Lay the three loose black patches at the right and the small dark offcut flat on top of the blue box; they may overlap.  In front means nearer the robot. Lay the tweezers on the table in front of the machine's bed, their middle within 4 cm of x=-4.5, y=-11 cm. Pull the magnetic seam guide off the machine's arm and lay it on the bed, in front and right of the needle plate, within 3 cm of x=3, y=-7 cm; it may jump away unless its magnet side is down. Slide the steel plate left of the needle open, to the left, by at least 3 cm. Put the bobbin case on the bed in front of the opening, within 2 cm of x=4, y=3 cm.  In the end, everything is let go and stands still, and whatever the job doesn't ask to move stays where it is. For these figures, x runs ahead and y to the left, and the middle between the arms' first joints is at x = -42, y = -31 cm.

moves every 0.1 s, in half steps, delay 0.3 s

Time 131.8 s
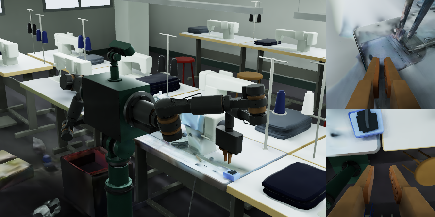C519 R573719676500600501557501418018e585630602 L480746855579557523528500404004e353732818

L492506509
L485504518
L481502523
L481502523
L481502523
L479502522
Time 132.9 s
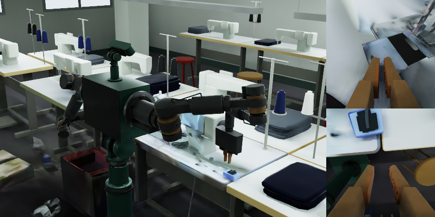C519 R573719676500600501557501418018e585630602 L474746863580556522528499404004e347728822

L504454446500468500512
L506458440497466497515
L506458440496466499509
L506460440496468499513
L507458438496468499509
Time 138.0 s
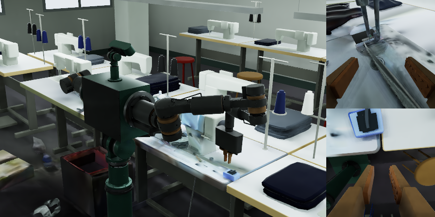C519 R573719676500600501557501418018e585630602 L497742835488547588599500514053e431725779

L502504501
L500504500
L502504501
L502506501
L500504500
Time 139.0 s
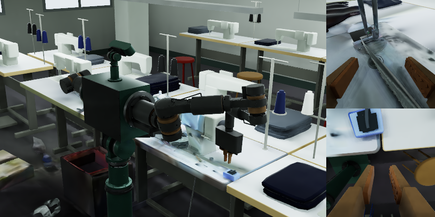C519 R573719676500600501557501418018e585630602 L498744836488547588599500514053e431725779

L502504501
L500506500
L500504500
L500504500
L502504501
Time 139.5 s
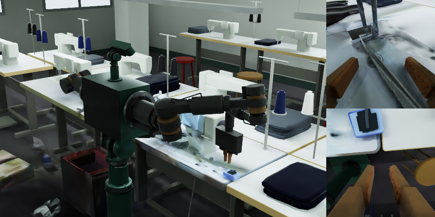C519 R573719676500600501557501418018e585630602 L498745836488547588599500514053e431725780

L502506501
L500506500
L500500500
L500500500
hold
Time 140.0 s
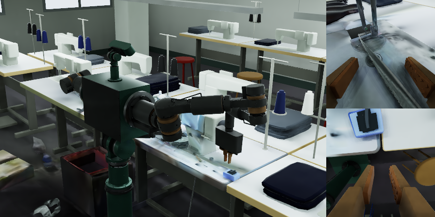C519 R573719676500600501557501418018e585630602 L498745836488546588599500514053e431725779

hold
L490500494500500500487
L479500488500500500487
L476500485500500500494
L485502490
L485502490500500500486
L479500488500500500486
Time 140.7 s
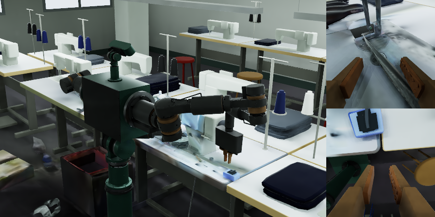C519 R573719676500600501557501418018e585630602 L497745835488546588599499514042e430726779

L476500485499500502493
L486502491
L491502495500500500486
L490500494500500500486
L490502494500500500484
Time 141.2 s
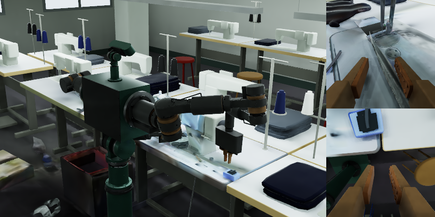C519 R573719676500600501557501418018e585630602 L491745832488547587599500514029e425729777

L490502494500500500489
L491490495500500500495
L494480495
L487458484
L482440475
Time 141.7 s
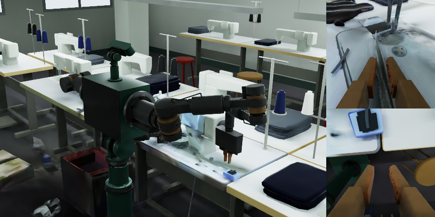C519 R573719676500600501557501418018e585630602 L489745830488547588599499514011e424730776

L490464484
L498492496
hold
hold
hold
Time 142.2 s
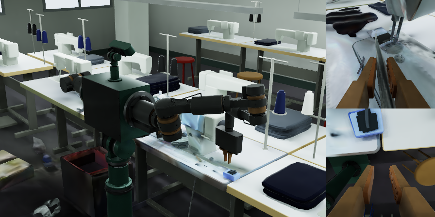C519 R573719676500600501557501418018e585630602 L486735827488547588599499514011e424730775

L491522458e487506476
L467560384e461512428
L460564367e454512417
L477534428e475504455
L496506483
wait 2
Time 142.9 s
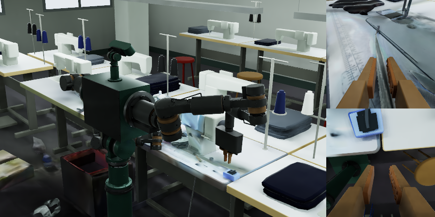C519 R573719676500600501557501418018e585630602 L480745808488547588599500514011e417732764

hold
L500500500500500500516
L500500500500500500516
L500500500500500500510
hold
hold
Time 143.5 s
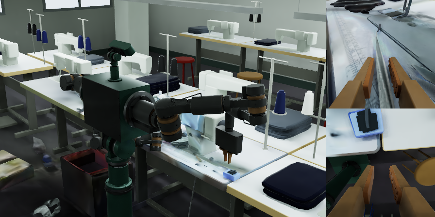C519 R573719676500600501557501418018e585630602 L480746807488547588599500514021e417732763

hold
L509476492500510500500
L519452484500518500500
L529454478500524500506e491498474
L537466474500528500506e484498463
L534474469497530500507
L536470470500532500500
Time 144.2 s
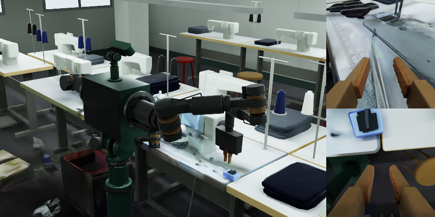C519 R573719676500600501557501418018e585630602 L483739805496547588600500505028e417732763

L537468471500532500506e479500472
L537470471500532500500e477498459
L531474469497530500505
L533472470499530502500
L521482484500516500500e488498480
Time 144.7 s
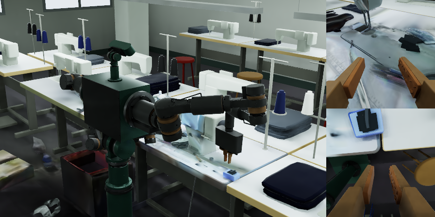C519 R573719676500600501557501418018e585630602 L494730797522546586597500476039e413732757

L504498495e493498484
hold
hold
hold
L518500491500506500500e503500500
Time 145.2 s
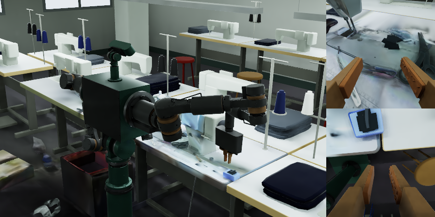C519 R573719676500600501557501418018e585630602 L499725793535547581592500461043e411731752

L562504466503522500500e514494499
L615508432506538500500e527486496
L650516399506552500500e539480494
L663524371504560501500e545474493
L653534352502562501500e546472492
L634540346499560502500e545470493
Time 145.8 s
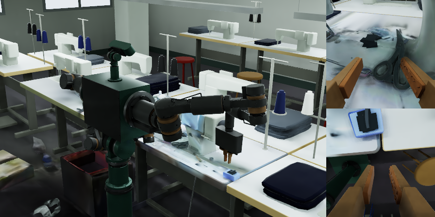C519 R573719676500600501557501418018e585630602 L516728782551545573581501442043e414729751

L604540358496552502500e539472494
L571532387496540502500e531476494
L538518433497522500500e518486497
L512506476499508502500e508494499
L504500495
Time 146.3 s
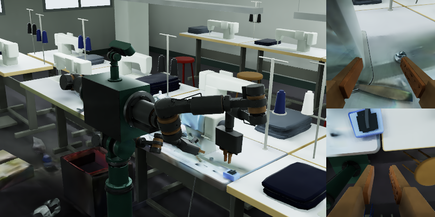C519 R573719676500600501557501418018e585630602 L551737744581546536541500409043e424723750

hold
hold
hold
hold
L516508506e513494506
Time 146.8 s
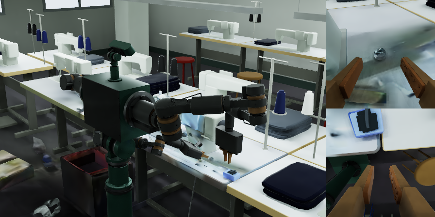C519 R573719676500600501557501418018e585630602 L554739738583547530534500406043e427721750

L547524519e537480518
L552526522e543474520
L528508513e522486511
L507500504
hold
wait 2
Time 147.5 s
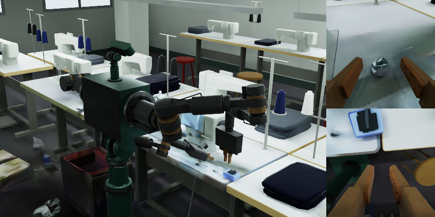C519 R573719676500600501557501418018e585630602 L562743741583548530534500406043e433718752

L502502501
L502504501
L503502503
L504502501e489494470
L503504500e486494464
L498512499
L502506501
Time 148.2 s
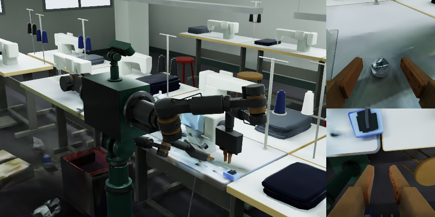C519 R573719676500600501557501418018e585630602 L563743741583547530534500406043e433717752

L503502500
L503504500
L502504501
L502504501
L503504503
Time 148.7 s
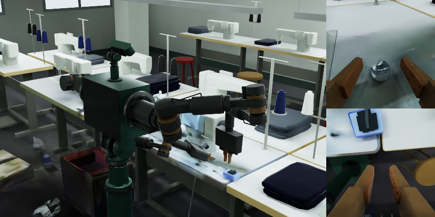C519 R573719676500600501557501418018e585630602 L563744741583547530534500406043e432716749

Re500500503 Le505500509
L503502500
L503502500
L503504500
L502504501
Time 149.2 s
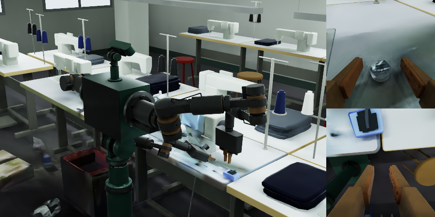C519 R573719676500600501557501418018e585630602 L564745742583547530534499406043e433716749

L502504501
L503504503
L504504501
L503504500
L500500500
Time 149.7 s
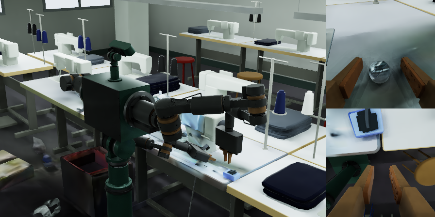C519 R573719676500600501557501418018e585630602 L565745741583547530534500406043e433716750

L500500500
hold
hold
L494502500500500500492
L487504500500500500492
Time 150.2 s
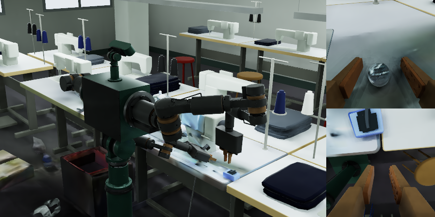C519 R573719676500600501557501418018e585630602 L565745742583547530534499406043e434716750

L490504499500500500477
L497502500500500500479e493500489
L500500500500500500488e496498489
L498504499499500502495
L500502500500500500495
L500500500500500500495
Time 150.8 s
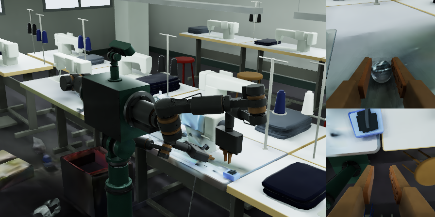C519 R573719676500600501557501418018e585630602 L564745742583546530534500406021e432717750

L471464504501502496505
L442430506502504491500
L427430522503508487500
L426436542504512483500e395550479
L425438552504512480500e393542481
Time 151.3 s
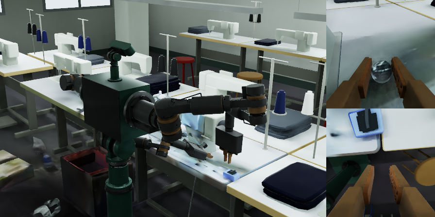C519 R573719676500600501557501418018e585630602 L562743743584546529533500406021e429718749

L422440552504508480500
L426436550507510480500
L428434552507512480500e423532524
L457464529502506488500e452514504
L485496508
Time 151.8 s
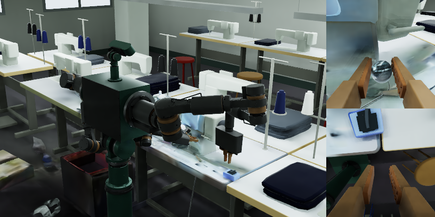C519 R573719676500600501557501418018e585630602 L543724753593530523525500403021e405731747

hold
hold
hold
L485520542499492504500e488506511
L436568647491470516500e460518529
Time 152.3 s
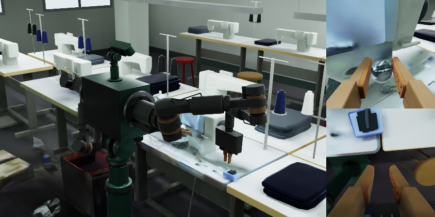C519 R573719676500600501557501418018e585630602 L534715760596520519520500402021e394736751

L365610760485446527500e428526552
L401570673492464519500e449518536
L366558688493458518500e444514542
L290558762490436521500e419516560
L357530670495458512500e447510542
L382504618498468506500e459504533
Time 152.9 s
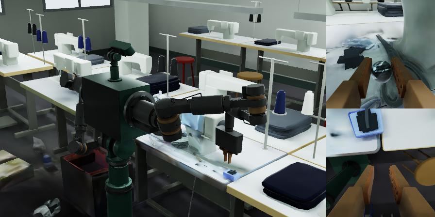C519 R573719676500600501557501418018e585630602 L515731796584535541545497411021e385739757

L385500609496470507500e463504532
L438496558500486503500e479502519
L491498508
hold
hold
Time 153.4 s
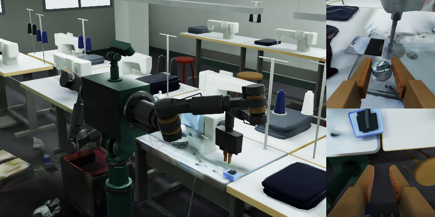C519 R573719676500600501557501418018e585630602 L475738842557547568577499436021e371742768

hold
L499512510e498500506
L499530526e486500520
L496534530e482500524
L496516517e490500512
L499504504
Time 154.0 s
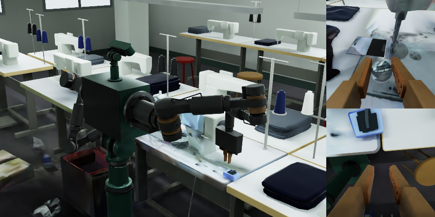C519 R573719676500600501557501418018e585630602 L475738842558546567576499435021e370741769

hold
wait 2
L498502499
L498504499
L499504502
L499504502
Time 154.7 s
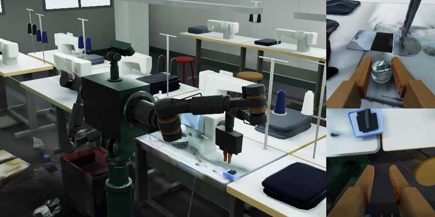C519 R573719676500600501557501418018e585630602 L474744846557547567576500435021e367742771

L500504500
L500504500
L500504500
L500504500
L500504500
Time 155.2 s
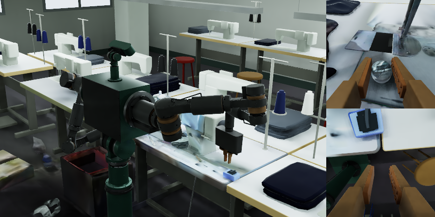C519 R573719676500600501557501418018e585630602 L474744846557547567576499435021e367741771

L498504499
L498504499
L500504500
L500504500
L499504502
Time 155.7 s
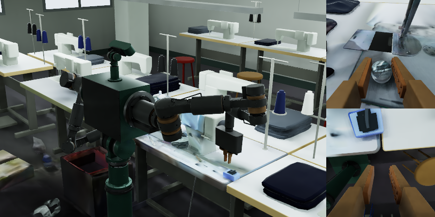C519 R573719676500600501557501418018e585630602 L475745846557547567576499435021e367741771

L500506500
L500506500
L500506500
L500500500
L500500500
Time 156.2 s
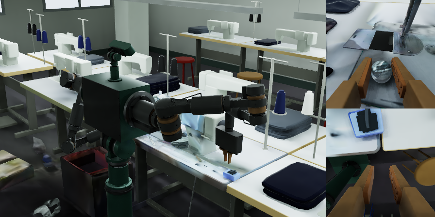C519 R573719676500600501557501418018e585630602 L475745846558546568576500435021e366741771

hold
hold
L500502500500500500514
L500500500500500500513
L500500500500500500507
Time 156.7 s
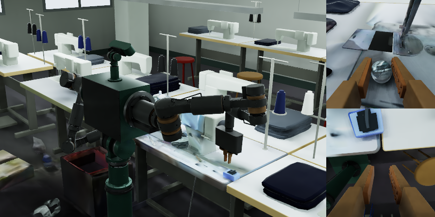C519 R573719676500600501557501418018e585630602 L475745846558546568576499435021e366741771

hold
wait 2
L503472487502500491500
L506442474507498482500
L511446459509496474500
L514460449510496466500
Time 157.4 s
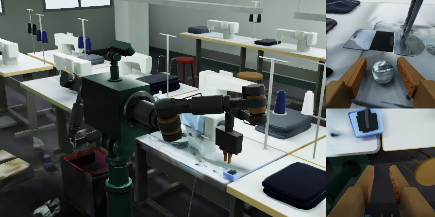C519 R573719676500600501557501418018e585630602 L475745846558545568576499436034e366741770

L512468445510498466500
L511470447510498469500
L511470447510496469500
L513470448510496466500
L513468448511498468500
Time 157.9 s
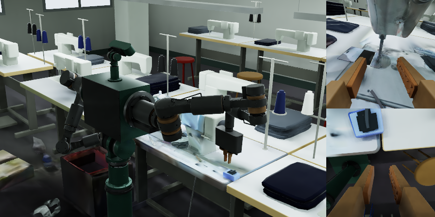C519 R573719676500600501557501418018e585630602 L478731834565521573576483437034e362738757

L515464448513498469500
L511478468508500481500
L505494491
hold
hold
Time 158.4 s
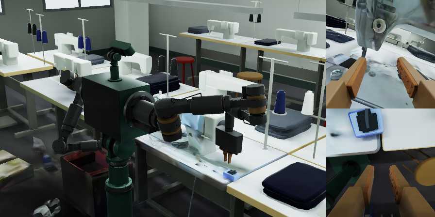C519 R573719676500600501557501418018e585630602 L481723821565495576571468437034e359736754

hold
L514490496501498496500e520504501
L547464482505494481500e562514510
L579430459511492462500e607518522
L593398439517494449500e630514528
L581390432518500450500e623506528
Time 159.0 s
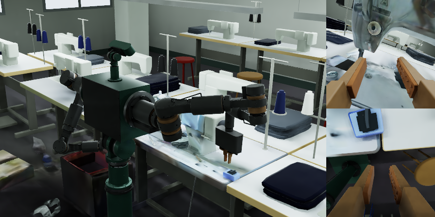C519 R573719676500600501557501418018e585630602 L483722820564491577570465438034e362737756

L551418449514502465500e583500520
L521464478507502485500e536498510
L507492495
hold
hold
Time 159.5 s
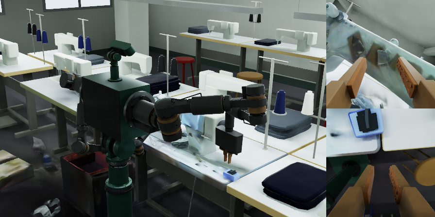C519 R573719676500600501557501418018e585630602 L501700806553460575556450434034e387740762

hold
L504498508e504500501
L512496523e514500509
L513496524e514500512
L508496512e509500508
L502498504
hold
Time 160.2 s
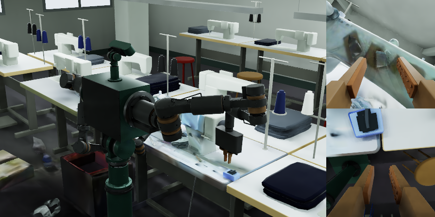C519 R573719676500600501557501418018e585630602 L502699809553459575556450434034e389740763

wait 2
L503500500
L504500501
L503500503
L503500503
L503500503
L504500501
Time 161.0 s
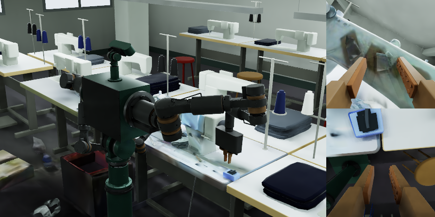C519 R573719676500600501557501418018e585630602 L503699810553459575556450434034e390740764

L505500504
L505500504
L503500503
L504500501
L503500503
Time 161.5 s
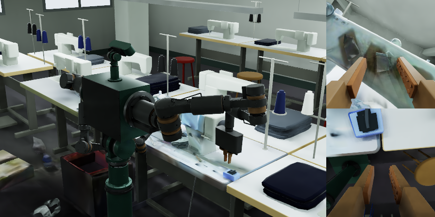C519 R573719676500600501557501418018e585630602 L504699811553459575556450434034e391740764

L503500503
L505500504
L503500503
L503498503
L504500501
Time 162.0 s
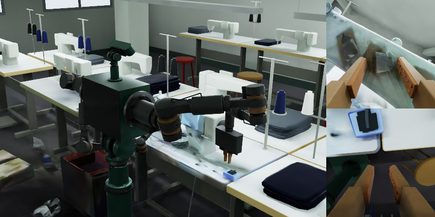C519 R573719676500600501557501418018e585630602 L505699811553459575556450434034e391740765

L503500503
L503500503
L503500503
L500500500
hold
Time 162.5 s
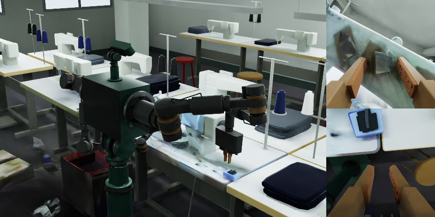C519 R573719676500600501557501418018e585630602 L506699812553459575555450433034e392740765

hold
L498500499
L497500497
hold
L500502500500500500475
L500502500500500500475
L500500500500500500483
L500500500500500500494
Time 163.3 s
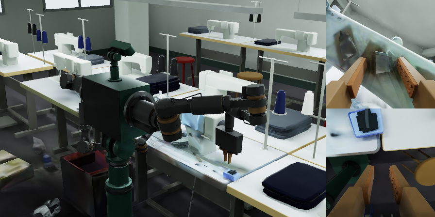C519 R573719676500600501557501418018e585630602 L506699812553459575555450433030e392740765

L500500500500500500494
L500500500500500500495
L486488488500500500504
L474476478
L482486485
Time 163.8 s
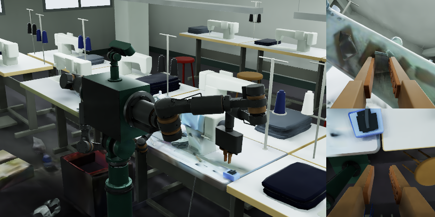C519 R573719676500600501557501418018e585630602 L506699812553459575555450433015e392740765

L495498496
hold
hold
L494512500497504510500
L490524502492508519500
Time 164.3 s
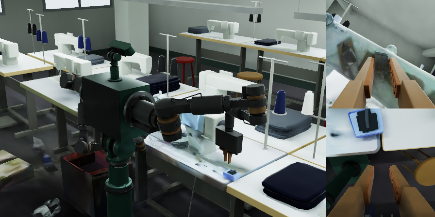C519 R573719676500600501557501418018e585630602 L503696809553459575555449434015e389740762

L485526506490506521500
L486526504492506522500
L486528504491508524500
L486526504490508521500
L483526504490506521500
L483526504492506522500
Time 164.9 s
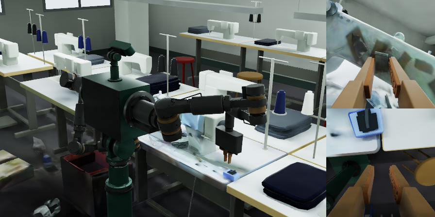C519 R573719676500600501557501418018e585630602 L500701810563474573560456433015e381739757

L486526504490506521500
L488526505490508521500
L486528507489508522500
L485526506490506521500
L486524507490506521500
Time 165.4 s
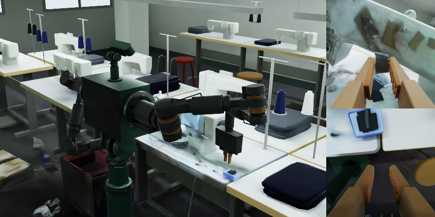C519 R573719676500600501557501418018e585630602 L498708811572493569563463431015e374735745

L488526508489506522500
L489524507490506521500
L491522505490508521500
L492522506490508521500
L495518506493508518500
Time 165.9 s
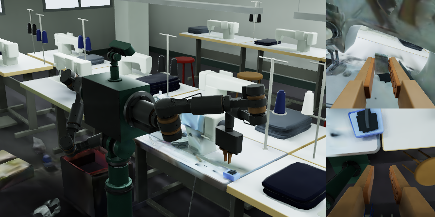C519 R573719676500600501557501418018e585630602 L494716813575515564565472430015e375729734

L495518509493508520500
L494520510492508522500
L495516509493508518500e534506513
L495518509492506519500e539502509
L495522512492506522500
